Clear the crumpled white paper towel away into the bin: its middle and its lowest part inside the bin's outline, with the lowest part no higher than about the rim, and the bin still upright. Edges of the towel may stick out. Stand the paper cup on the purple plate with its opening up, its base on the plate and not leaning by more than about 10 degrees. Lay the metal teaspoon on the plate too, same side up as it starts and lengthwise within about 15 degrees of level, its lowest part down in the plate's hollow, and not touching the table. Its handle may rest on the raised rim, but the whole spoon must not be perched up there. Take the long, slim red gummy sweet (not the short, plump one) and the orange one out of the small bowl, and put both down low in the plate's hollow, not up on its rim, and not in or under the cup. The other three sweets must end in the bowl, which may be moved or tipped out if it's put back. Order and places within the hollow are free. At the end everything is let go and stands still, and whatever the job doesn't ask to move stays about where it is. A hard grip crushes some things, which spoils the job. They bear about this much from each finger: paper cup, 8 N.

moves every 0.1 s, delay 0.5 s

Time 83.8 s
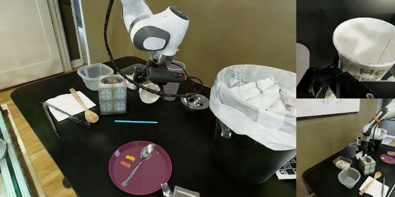C534 R503603422476593528405483475077e455462346

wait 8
R501492499
R501483497
R501471484494501499500
R501460471489502499500
R499462456482503500500
R498468444476504499500
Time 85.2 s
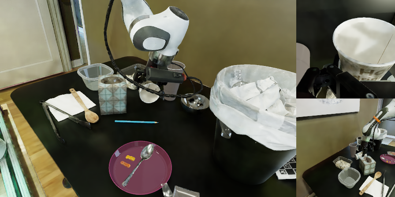C534 R503602423476593528404482477078e455462345

R497478453480503499500
R496485453478503499500
R496489450477503500500
R497491457480502500500
R499490455479503500500
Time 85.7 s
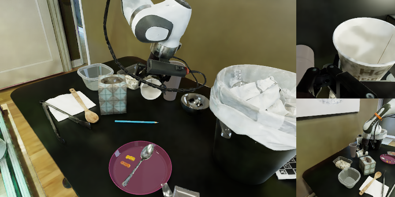C534 R505595417477595522404481481078e451458345

R500488451477504499500
R501488458481503499500
R502487456480503499500
R503486452477504499500
R503486459480503499500
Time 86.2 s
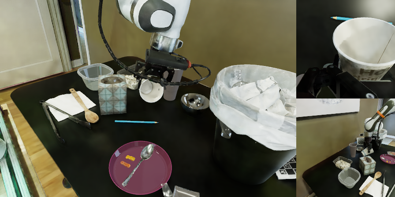C534 R505592403479598501403479491078e445453346

R505485458479504499500
R506484454477504499500
R506485461481503499500
R507486458479504499500
R507486455477504499500
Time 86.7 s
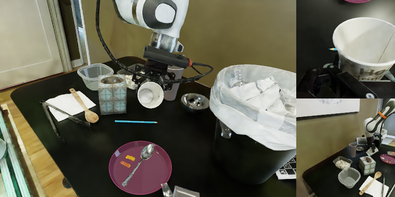C534 R504592390479596483402478499078e443452347

R508487462480503499500
R509489460478504498500
R510489456476505498500
R510490463479504499500
R510490460478504499500
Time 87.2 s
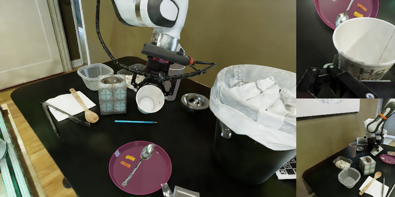C534 R504589375478590462402480510078e442452349

R511489456476504499500
R511489463479503499500
R511489460478504499500
R511487457476505498500
R511487464479504498500
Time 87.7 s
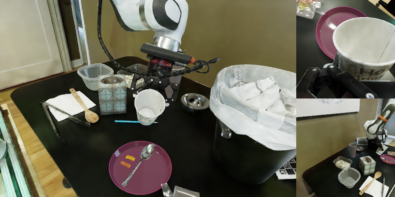C534 R504587361477580444403484519078e443454351

R512491461478504498500
R512495458476504498500
R511495463478503498500
R511509470482502499500
R511521477486501499500
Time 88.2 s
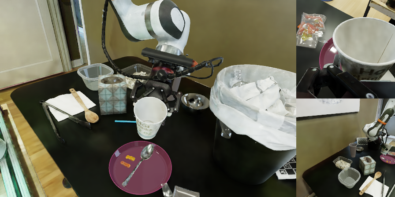C534 R504586348474566430404490526078e447458354

R511526481488501499500
R512527485490500499500
R514525489493500498500
R515520492495499498500
R515515494495499497500
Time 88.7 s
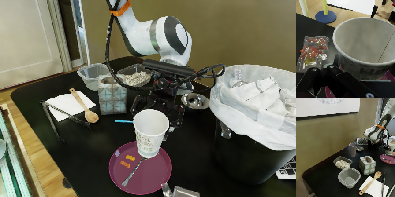C534 R504589336471552420405496532078e451464357

R515510495496499497500
R515508495496499497500
R514505495496499498500
R514504495496499498500
R513504495496499498500
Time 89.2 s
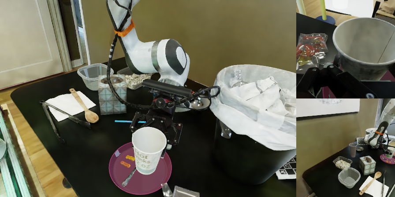C534 R504601332469547418406496534078e457474360

R513505495496499498500
R513505495497499497500
R512504496497499497500
R511503496497499498500
R511502496497499498500
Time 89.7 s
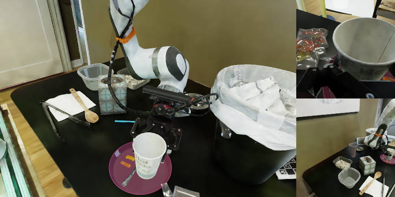C534 R504606332469547417406497534078e459477361

R511500496497499498500
R511498496497499498500
R512496496497499498500
R511495496497499498500
R507496497497499499500
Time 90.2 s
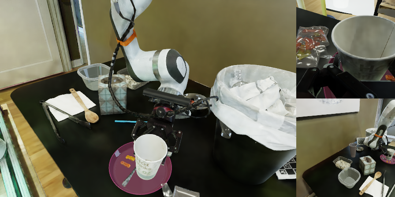C534 R505607332469547417406497533078e459479362

R503496498
R500497499
R498497500
R498497500
R498498500
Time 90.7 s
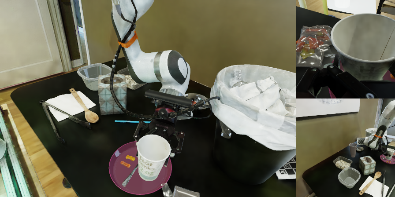C534 R507608331470547417406499533078e460480362

hold
hold
hold
R500500500500501500511
R500500500500501500511
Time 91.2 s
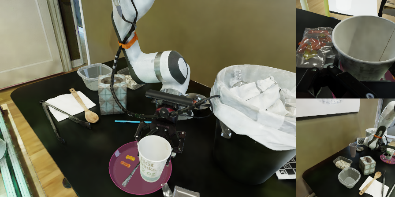C534 R507607331471545416405500532078e460481363

R500500500500500500508
hold
hold
hold
hold
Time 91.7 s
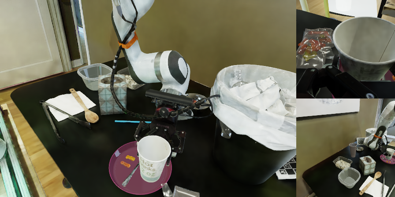C534 R507607331471545415405500532084e460481363

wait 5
R502496507
R505492514
R508485524
R510480533
R510476537
R509474539
R508468535502502502500
R507463532502502503500
R505455525503502503500
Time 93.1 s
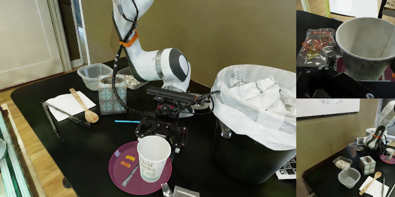C534 R509605334472544415405501532088e459481364

R503448521503501503500
R500453516504501503500
R498459513504501503500
R496474509504501504500
R494486505503501504500
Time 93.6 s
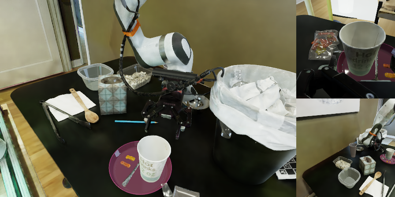C534 R514595346473543414405503532088e457480367

R494494503503501504500
R493497503502501504500
R494498503503501504500
R494498503503501504500
R495498503502500503500
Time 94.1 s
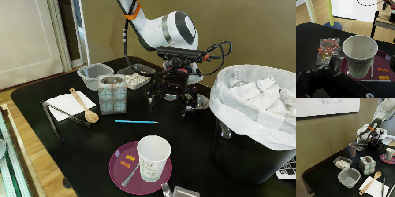C534 R516581350473544415405504532088e454475366

R497497502
R499497501
R499497501
R499498500
hold
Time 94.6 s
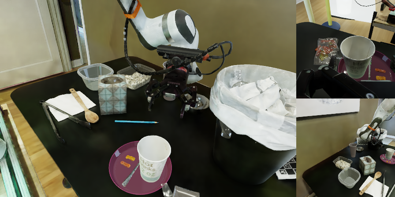C534 R515581350471544415406501533088e454474366

hold
hold
hold
hold
hold
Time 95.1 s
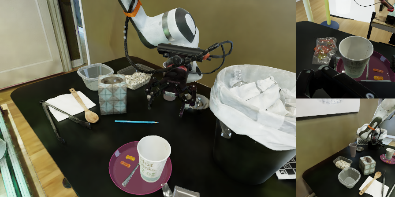C534 R515580351471545416405500533088e454474366

hold
hold
hold
hold
hold
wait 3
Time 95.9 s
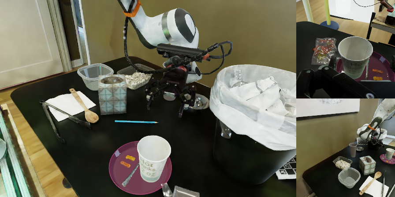C534 R514580351470545416405499533088e453474366

hold
hold
hold
hold
hold
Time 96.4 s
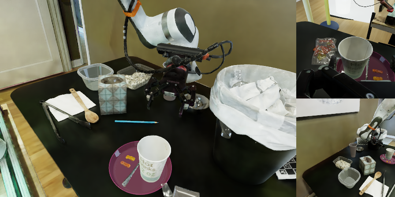C534 R514580351470545416405499533088e453474366

done
